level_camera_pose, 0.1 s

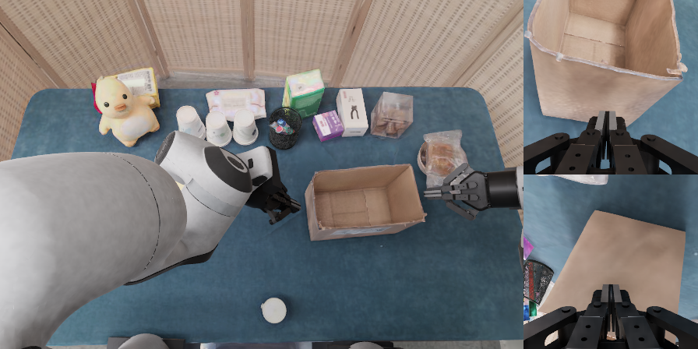R 403 710 230, -73 66 14, 7 29 -95, 1. L 77 715 200, 71 70 -10, 10 -24 -96, 1. Camera 848, 1 93 36, 100 -1 0
R601678307427566514507529405001 L519679300571570490510476404001

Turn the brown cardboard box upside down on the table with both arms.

R599690307428569512510527404000 L523691301570570489510475404000
